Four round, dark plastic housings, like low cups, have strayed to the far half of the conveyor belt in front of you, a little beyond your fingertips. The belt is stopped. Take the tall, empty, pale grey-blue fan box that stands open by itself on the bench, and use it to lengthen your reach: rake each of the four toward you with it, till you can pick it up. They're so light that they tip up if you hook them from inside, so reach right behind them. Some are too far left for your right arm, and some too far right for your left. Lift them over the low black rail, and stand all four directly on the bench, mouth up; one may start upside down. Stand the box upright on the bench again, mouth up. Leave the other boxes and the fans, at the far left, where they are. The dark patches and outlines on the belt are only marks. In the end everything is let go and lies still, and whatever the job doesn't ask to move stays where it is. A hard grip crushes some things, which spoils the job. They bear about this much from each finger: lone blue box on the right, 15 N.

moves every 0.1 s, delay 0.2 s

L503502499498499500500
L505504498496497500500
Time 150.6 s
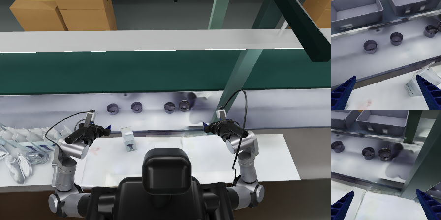C557 R569745391475559577595502530104e600745296 L411746386517559579597502478104e387745287

L512506496493495500500
L517509495490492500500
L521511494488491500500e491475524
L523512493487491500500e490470526
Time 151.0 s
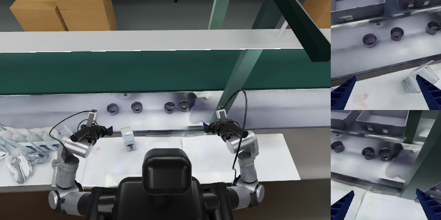C557 R569745391475559577595502530104e600745296 L414748384512566574599499485104e387743291

L522514492486492501500
L523513493487491501500
L523513493487490500500e509478534
L524513493486491500500e506471532
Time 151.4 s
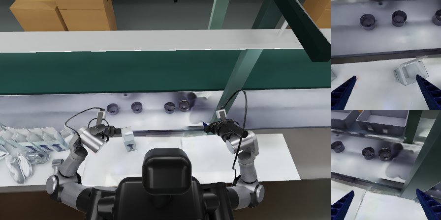C557 R569745391475559577595502530104e600745296 L423754381503579561600497500104e386733302

L523514492486491501500
L525512492487491500500
L517508494492494500500e506477517
L512505496495496501500e506483513
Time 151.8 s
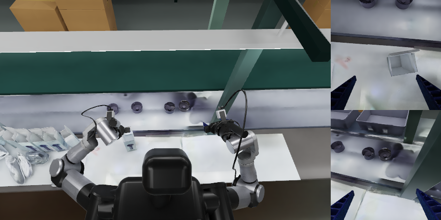C557 R569745391475559577595502530104e600745296 L433760378496590544599497515104e389724315

L513506495495496501500
L514506496495497500500
L512505496495497500500
L509504497496497500500e504486507
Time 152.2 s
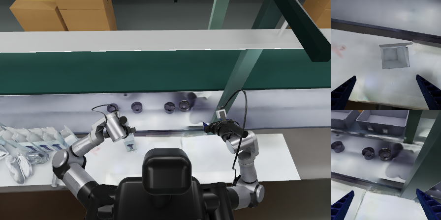C557 R569745391475559577595502530104e600745296 L439762376493593536598499522104e393718322

L506503498e500485504
L503502499499499500500
L504502499498499500500
L505501499e502487504
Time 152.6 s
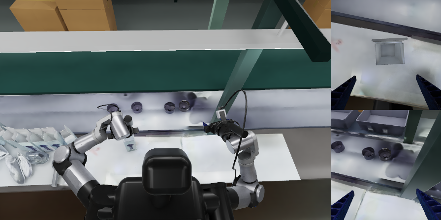C557 R569745391475559577595502530104e600745296 L443764375493595532597499525104e394714325

L505501498498498500500e500483503
L503501499
L504502499
L503501500
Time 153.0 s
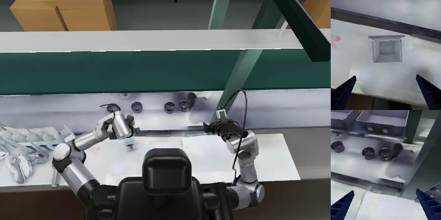C557 R569745391475559577595502530104e600745296 L444764374492595529596500527104e395711326

Le499491501
Le498490500
hold
hold
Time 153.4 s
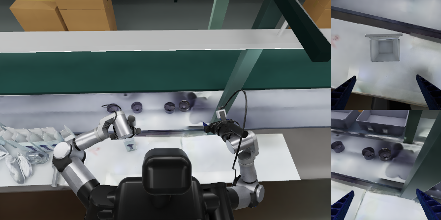C557 R569745391475559577595502530104e600745296 L446765374492595529596500527104e395709327

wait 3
L499508501
L499515503
L497526506501499501500
L498533508e498503498
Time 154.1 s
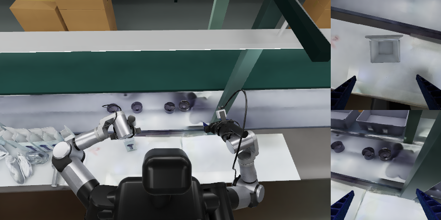C557 R569745391475559577595502530104e600745296 L445767375492595529596500527104e395709326

L498524503e498496499
L495521506502499501500
L497528510503499501500
L498523503
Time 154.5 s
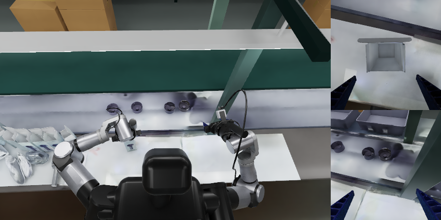C557 R569745391475559577595502530104e600745296 L445777377491595531596500528104e395711326

L499516502
L499516505
L498516502500500500495
L499511502500500500495
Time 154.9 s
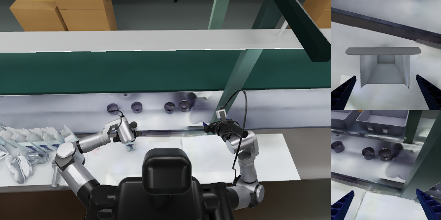C557 R569745391475559577595502530104e600745296 L444785380490594532596500529104e395714326

L500505501500501500492
L499502500500501500492
L499501500500500500492
L500500500500500500492
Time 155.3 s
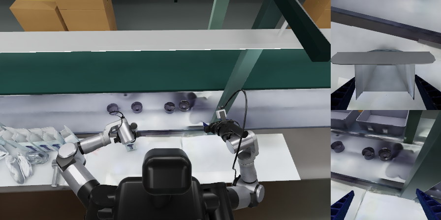C557 R569745391475559577595502530104e600745296 L444789380491594532596500529095e396716325

L500500500500500500492
L500500500500500500492
L500500500500500500492
L500500500500500500492
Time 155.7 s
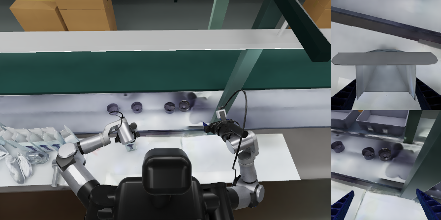C557 R569745391475559577595502530104e600745296 L443789380491594532596500529084e395716325

L500500500500500500492
L500500500500500500492
L500500500500500500492
L500500500500500500492
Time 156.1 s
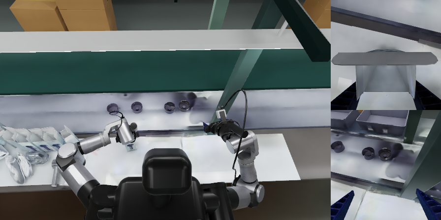C557 R569745391475559577595502530104e600745296 L443789380491594532596500529072e395716325

L500500500500500500492
L500500500500500500495
L500500500500500500495
L500495500500500500506
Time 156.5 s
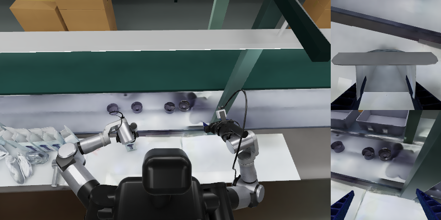C557 R569745391475559577595502530104e600745296 L443789380491594532596500529069e395716325

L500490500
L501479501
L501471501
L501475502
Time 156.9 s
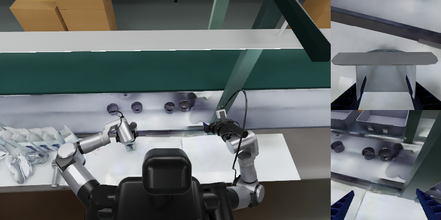C557 R569745391475559577595502530104e600745296 L443787380491595531596500529069e395715325

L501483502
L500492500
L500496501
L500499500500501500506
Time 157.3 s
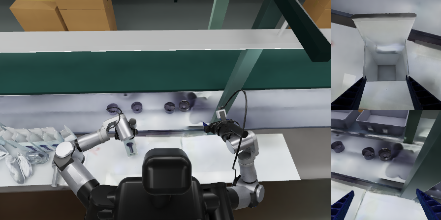C557 R569745391475559577595502530104e600745296 L443779380491594532596500529068e395711326

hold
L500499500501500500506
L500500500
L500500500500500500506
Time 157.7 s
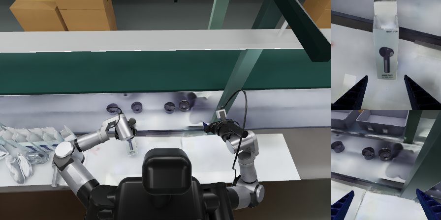C557 R569745391475559577595502530104e600745296 L443778380491594532596500529063e395711326

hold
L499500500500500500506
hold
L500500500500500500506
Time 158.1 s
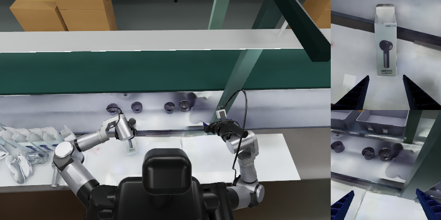C557 R569745391475559577595502530104e600745296 L443778380491594532596499529059e395711326

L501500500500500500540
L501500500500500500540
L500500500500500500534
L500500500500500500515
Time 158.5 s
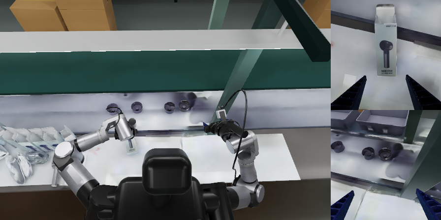C557 R569745391475559577595502530104e600745296 L443778380491594532596499529079e395711326

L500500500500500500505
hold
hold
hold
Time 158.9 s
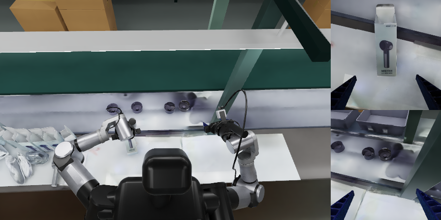C557 R569745391475559577595502530104e600745296 L443778380491594532596499529103e395711326

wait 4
L499505503498500500500
L499509507496500500500
L497518515493499499500
L496523520492499499500
L495520516493498499500
L497515513494498499500
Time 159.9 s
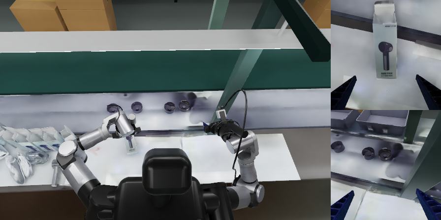C557 R569745391475559577595502530104e600745296 L443783384492596525596501528103e398713328

L498514513494499499500
L498513511495499499500
L498510509496499500500
L498508507497499500500
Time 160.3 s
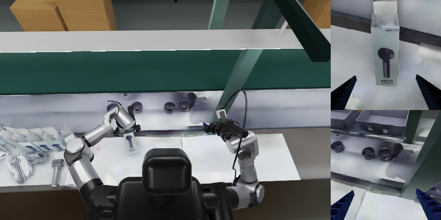C557 R569745391475559577595502530104e600745296 L441790390493598517596502529103e404716332

L499506506
L499503504499500499500
L500502503498500499500
L500503504
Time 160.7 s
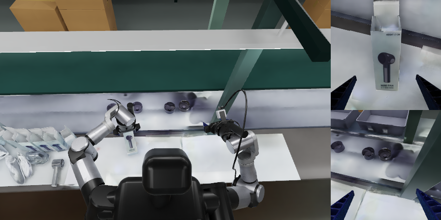C557 R569745391475559577595502530104e600745296 L440793392493599513596503529103e408717334

L500504504
L500504504498500500500
L500504504
L500502503
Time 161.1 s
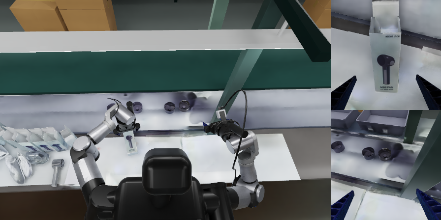C557 R569745391475559577595502530104e600745296 L440795393494599511596503529103e410717334

hold
hold
hold
hold
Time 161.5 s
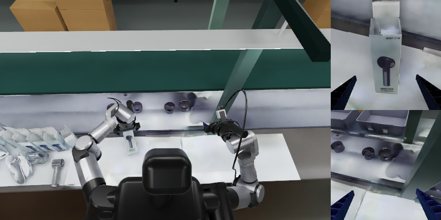C557 R569745391475559577595502530104e600745296 L440796394493599510596504529103e411718335

L500507500
L500514500
L498526500500500499500
L497534501500500498500
L496524498
L497521499500499499500
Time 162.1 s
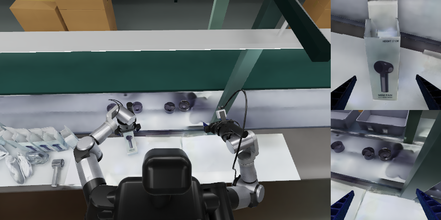C557 R569745391475559577595502530104e600745296 L441802395495599511596501529103e412721335

L498526502
L497530499
L497525500
L498518501500500500495
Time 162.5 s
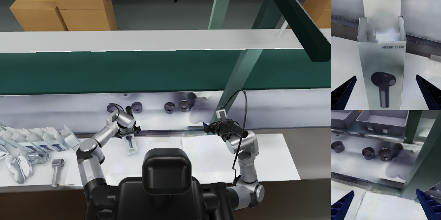C557 R569745391475559577595502530104e600745296 L440813395497599511596500529103e414725334

L497515501500500500495
L498509500500500500492
L498504499500499500492
L499501499500500500492
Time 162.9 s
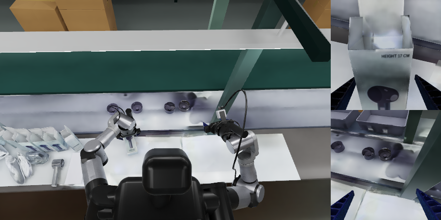C557 R569745391475559577595502530104e600745296 L440819396497599511596499529098e417729334

L499501499500500500492
L499500500500500500492
L499500500500500500492
L499500500500500500492
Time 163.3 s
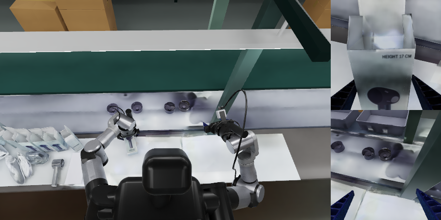C557 R569745391475559577595502530104e600745296 L440820396497599511596499529086e417729334

L499500500500500500492
L499500500500500500492
L500500500500500500492
L500500500500500500492
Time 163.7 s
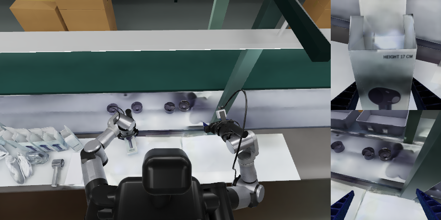C557 R569745391475559577595502530104e600745296 L439820396497599511596499529075e417729334

L500500500500500500492
L500500500500500500492
L500500500500500500492
L500500500500500500492
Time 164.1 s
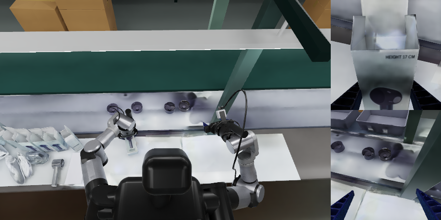C557 R569745391475559577595502530104e600745296 L439820396497599511596499529067e417729334

L500500499500500500495
L500500500500500500495
L500493500500500500506
L500485500
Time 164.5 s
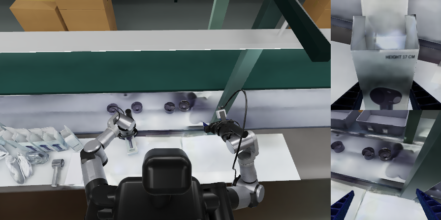C557 R569745391475559577595502530104e600745296 L439820396497599511596499529065e417729334

L501480501
L503480501
L502488501
L502495502
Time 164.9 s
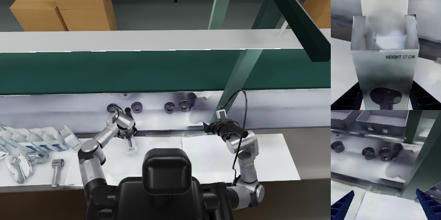C557 R569745391475559577595502530104e600745296 L439815395497599511596500529065e415727334

hold
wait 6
L500493500502500501500
L500486500504500501500
L500477500509502502500
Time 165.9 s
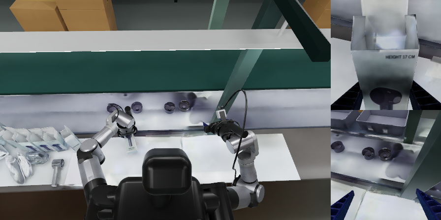C557 R569745391475559577595502530104e600745296 L439812396497599512596499529065e413725334

L500472499514503502500
L502475497517504502500
L502480495517504503500
L503484493517504503500
